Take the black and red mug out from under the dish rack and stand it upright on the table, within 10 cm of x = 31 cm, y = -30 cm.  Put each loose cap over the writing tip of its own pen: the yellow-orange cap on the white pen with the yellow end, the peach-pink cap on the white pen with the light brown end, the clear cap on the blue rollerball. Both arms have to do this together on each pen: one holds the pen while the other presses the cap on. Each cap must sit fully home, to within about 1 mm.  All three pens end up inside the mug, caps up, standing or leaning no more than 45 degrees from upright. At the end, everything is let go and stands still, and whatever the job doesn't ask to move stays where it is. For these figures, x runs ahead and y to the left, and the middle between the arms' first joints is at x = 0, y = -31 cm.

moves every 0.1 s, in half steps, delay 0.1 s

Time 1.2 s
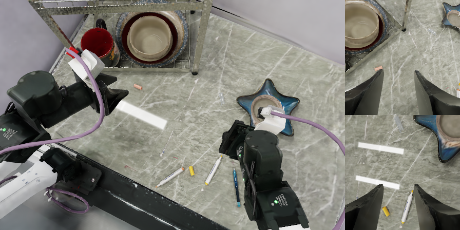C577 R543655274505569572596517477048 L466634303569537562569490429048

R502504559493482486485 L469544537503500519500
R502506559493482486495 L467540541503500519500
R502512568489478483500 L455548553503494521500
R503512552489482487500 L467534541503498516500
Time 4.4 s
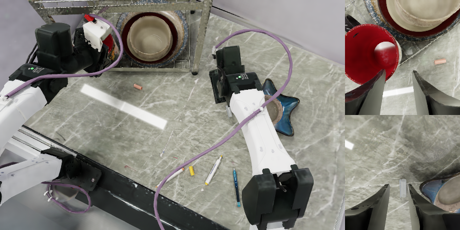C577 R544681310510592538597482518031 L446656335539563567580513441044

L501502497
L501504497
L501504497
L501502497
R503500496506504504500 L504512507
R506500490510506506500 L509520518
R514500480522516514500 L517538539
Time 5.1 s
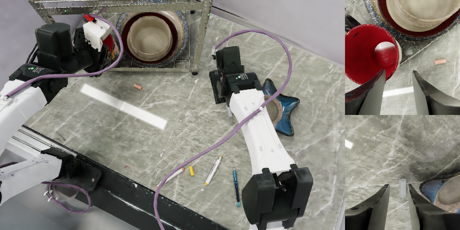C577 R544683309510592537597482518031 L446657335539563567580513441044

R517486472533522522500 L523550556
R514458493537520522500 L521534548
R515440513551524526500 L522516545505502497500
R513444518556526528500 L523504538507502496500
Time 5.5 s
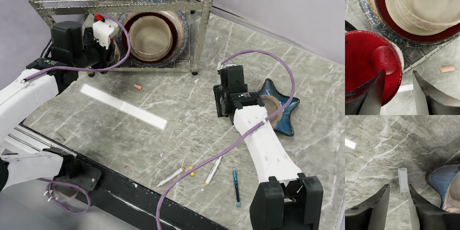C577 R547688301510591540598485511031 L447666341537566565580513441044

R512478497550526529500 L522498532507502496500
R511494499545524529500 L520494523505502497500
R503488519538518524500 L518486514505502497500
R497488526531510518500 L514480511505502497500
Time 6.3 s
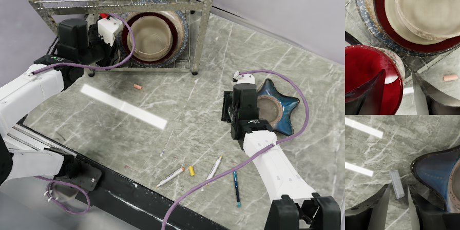C577 R550690300507581559600496494031 L450667345539564566579514441044

R495512504509502509500 L504496503
R496518502506502508500
R497524499504502509500
R496522497504502507500
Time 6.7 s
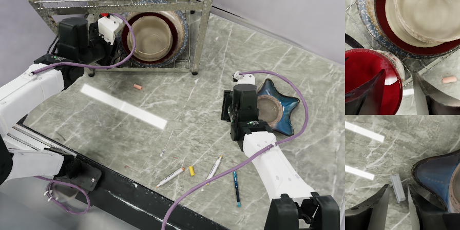C577 R550690301506579561600496494031 L450666345539563567580514441044

R498518496504502507500
R498512496504502507500
R497508499504502507500 L500502500500502500460
R498508496504502507500 L500502500500502500460
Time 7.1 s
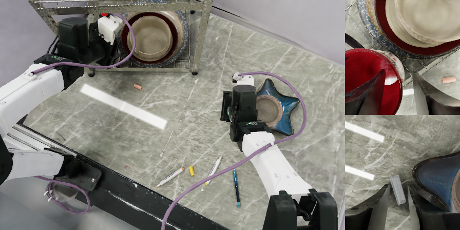C577 R550692301506579561600497494031 L450666345539563567580513441037

R498510496502502508500 L500502500500502500469
R498508496501502506500 L498502501501500502491
R498506496 L496502502501500502491
R499506494 L496502502501500502491
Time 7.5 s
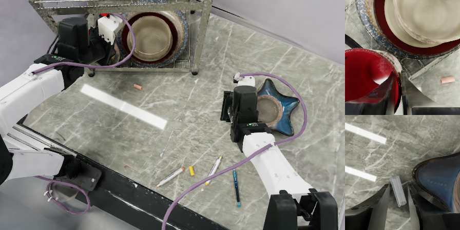C577 R550692302505578563600499493031 L451666345539563567580512441009

R499506494
R499506494
R498506492
R500506491
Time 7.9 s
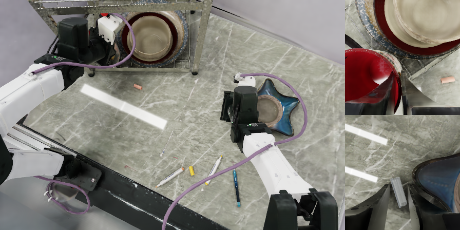C577 R550692302505577563600500493031 L451666345539563567580512441009

R501506493
R501506493
R499506494
R499506494
R501506493
R501506493
R499506494
R499506494
R499504494
R501506493498498501470 L499496498
R500506491498498501469 L501490497503502501491
R498506492498498501481 L502472490510500502491
R496506493497498499488 L503454483518500500491
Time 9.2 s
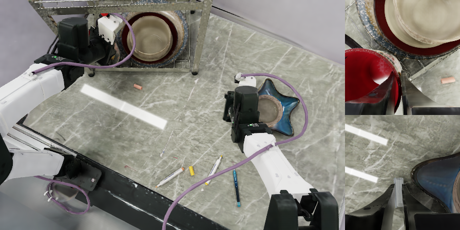C577 R550692302505577564600500493013 L451666345539563567580513441009

R496506491497498499488 L506436471531500500491
R496506491497498499488 L508418461542500499491
R496496491 L513404458552500497492
R496488491 L516400461557500494492
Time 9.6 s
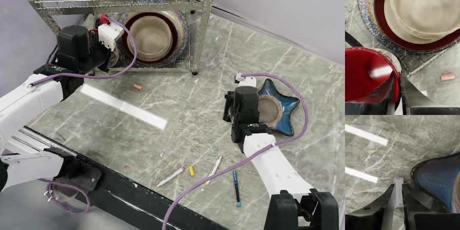C577 R550692302505577564600500493013 L451663340538558572579520442008

R483472484496496500490 L515412471550500493492
R468456476496492500490 L514420482543498492492
R444456463498488501490 L511428495532498493492
R423456460503482501490 L509434500527496491492
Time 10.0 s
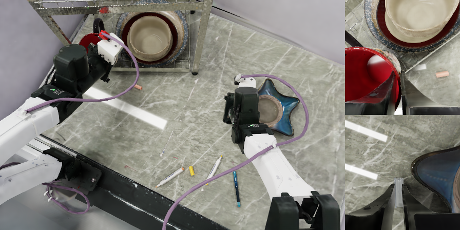C577 R549692298504580560600500494013 L453659334539548579578529444008

R406454463509478500490 L509434500524498490493
R428454489514484502490 L507436501524498490492
R430452494517486503490 L514434487523498489493
R430452494517486503490 L518434473522498489493
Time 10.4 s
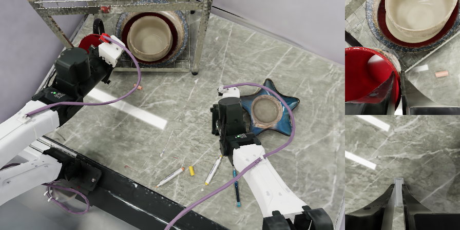C577 R538692289499583556600499504013 L453658333538546580578531445008

R415452486517484503490 L523434460522498489493
R422452496520486504490 L517438467519498489493
R422452496520486504490 L513440458516496488493
R424450495521488506490 L515442448514492489493
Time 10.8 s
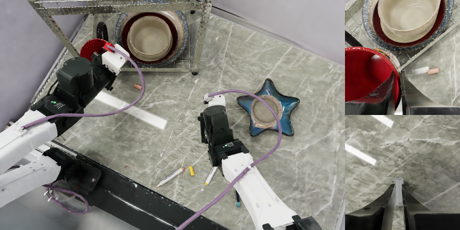C577 R529692283494583555599499512013 L457655327540544580576533444008

R412450489521484506490 L519444430514492489493
R423452498521486506490 L515448444514492487493
R423452498521486506490 L505452455512490488493
R420450497520488508490 L499458465510486488493
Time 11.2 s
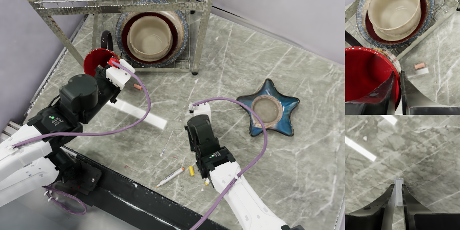C577 R519692276490584554598499521013 L462652317543542580574534442008

R407450488520484508490 L500462460509486491493
R418450496520488508490 L503460465510490488493
R420452495520488508490 L496460482509490487493
R419452493519488511490 L488462497509486487493
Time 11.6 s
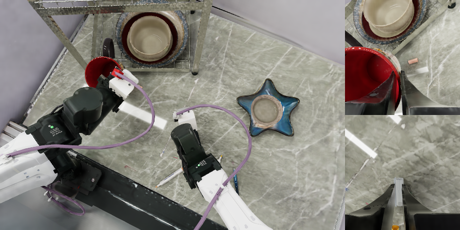C577 R509692271485584553595499530013 L463651310542542580574535443008

R408452485519486511490 L487466502510486488493
R419452493519488511490 L492464502510490488493
R422454496519490511490 L496462502511492486493
R429458501519492511490 L496462502511492486493
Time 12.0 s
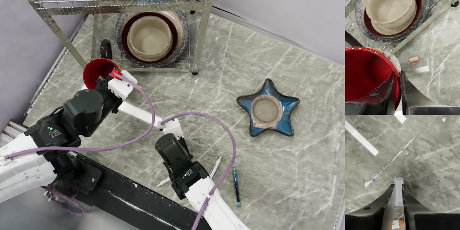C577 R499692264480583551593499538013 L462651310539543581575536445008

R429460501519492511490 L497462504511494486493
R433460504519492511490 L497462504511494486493
R445462516518496509490 L497466504509494487493
R458470523518500509490 L500474504506496490493
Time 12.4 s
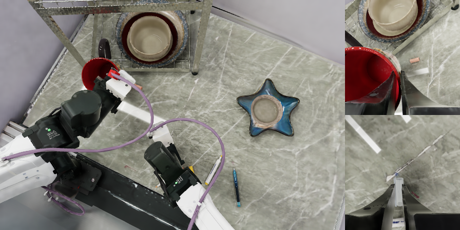C577 R492692259476583550590500544013 L462649310539540583577535447008

R463476529520502508490 L502484504504498494493
R466482530520502508490 L506490504
R463486529518502509490 L506492504
R464492527516502510490 L505492502
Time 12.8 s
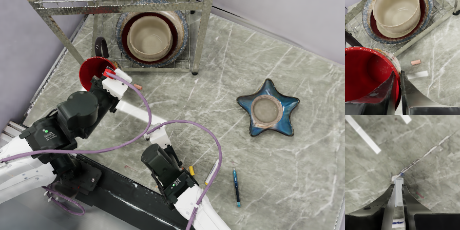C577 R490692259475583550590500544013 L461647310539538584579534449008

R469496524515502508490 L504494503
R473502522512502507490 L503496501
R477502518512502505490 L503498501
R481502516509502505490 L503498501
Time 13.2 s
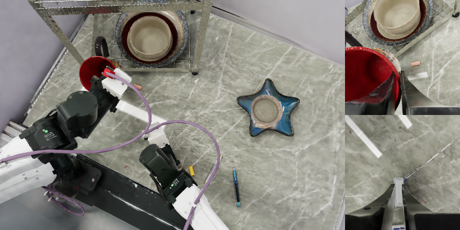C577 R488692261473580553590500544013 L461647310539537584579533449008

R484502512508502503490
R485502510508500503490
R487502509508500503490
R487502509508500503490
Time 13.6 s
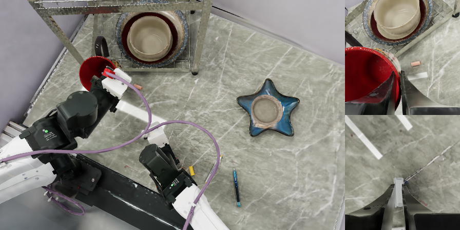C577 R488692261473580554590501544013 L461647310539537584579533449008

R488502508
R492504506 L503496501
R496504502 L503496501
L503496501
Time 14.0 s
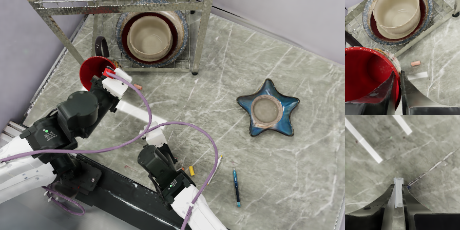C577 R486692263472577557590500544013 L462647310539537584579534449008

R504504498 L502496499
R503504496
R503504496
R503504496
R503504496
R503504496
R503504496
R503504496
R503504496496500497520
R503504496496500497520
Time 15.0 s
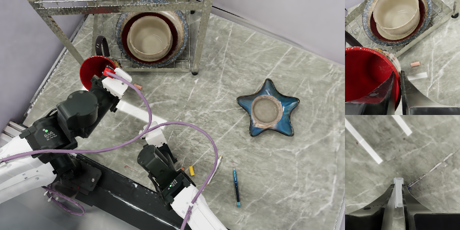C577 R486692263472577557590500544013 L462647310539537584579533449008

R503504496497500499518
R510504497
R510494497 L516500492496506502493
R510484497 L530500483495512503493
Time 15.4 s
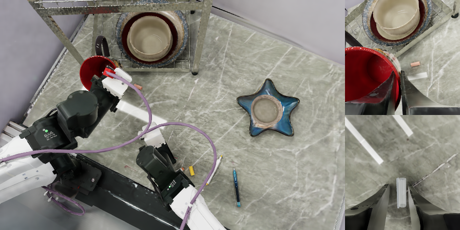C577 R485692262471576557589501545031 L462647310539537584579533449008

R510468497 L557504470487520506493
R511450499 L574516460482528509493
R510440497 L573526458478528511493
R523432493496504497500 L571536454475528512493
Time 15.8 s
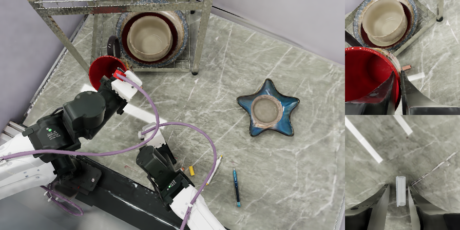C577 R486692261472578556589500545031 L471644307548539579573532440008

R531424496499508503500 L568542453473528513493
R533418499503508505500 L567542456475528512493
R549420500506512508500 L567542456475528512493
R565432493504516509500 L565542455477528511493
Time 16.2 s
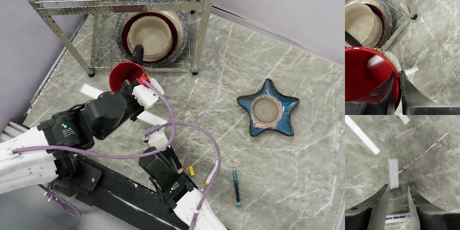C577 R491689258477583552590498543031 L483647301557549566561529426008

R581446483504518507500 L567538454477528511493
R558450492504514509500 L549532463480520510493
R555450493504512509500 L548532461480520510493
R555452493505512511500 L548534461480522510493
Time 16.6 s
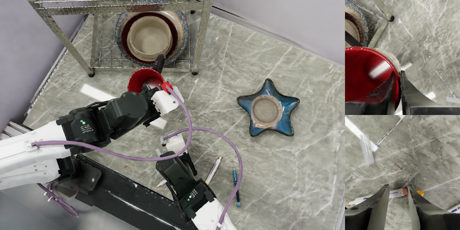C577 R503687253482585550593498536031 L493650296563556554549525417008

R571454485504516509500 L559536456477526511493
R556454492506512508500 L546534462480522510493
R555454493506512508500 L547534459479522512493
R558458492505512506500 L548534457479524512493
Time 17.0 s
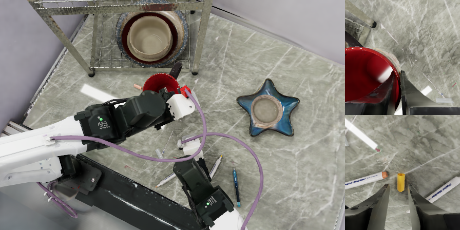C577 R514686249486586549596499529031 L502653292567561542539520410008

R576462483504514505500 L558536454478528513493
R559462489506510504500 L544534458481524511493
R559462489506508504500 L537538457482524513493
R563466487504506505500 L534540456482524513493
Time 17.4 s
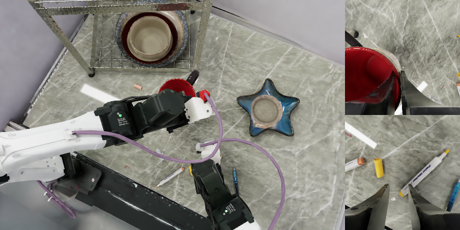C577 R524685245490587548598500521031 L512655288569565530529513405008

R577468480504508503500 L543542457482526513493
R560468486505506502500 L533538462484522512493
R556468486505504502500 L515542468487518511493
R556472486503502501500 L500544473490512512493
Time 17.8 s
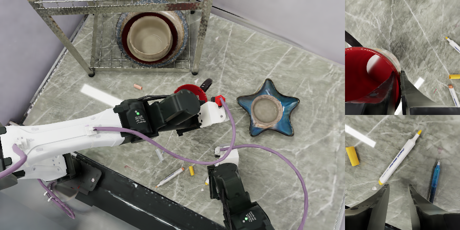C577 R535685240494589546599500513031 L520659284570569519519508402008

R561474484503504501500 L497544479494508510493
R554472487504502500500 L497546481494508510493
R538474491507498501500 L496542482495506507493
R530474494507496501500 L495538485494506505493
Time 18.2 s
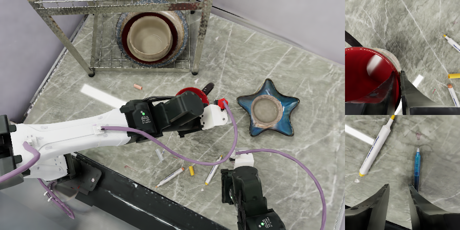C577 R544684237497590543600500507031 L520662283569571517517507402008

R526474498507496501500 L493536486495506504493
R523474502507498501500 L490540485496504506493
R520474504510498502500 L486546485495504509493
R516474506512498501500 L483550484494504510493
